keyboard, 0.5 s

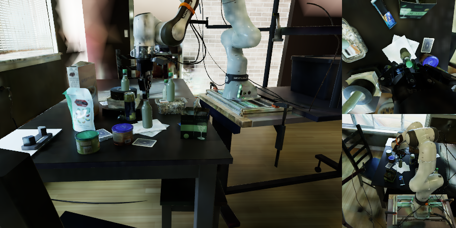R -115 238 983, 0 100 0, -20 0 -98, 26. Camera 402, 0 32 95, 100 0 0

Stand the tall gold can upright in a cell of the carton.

> a3 r38 w7 z52
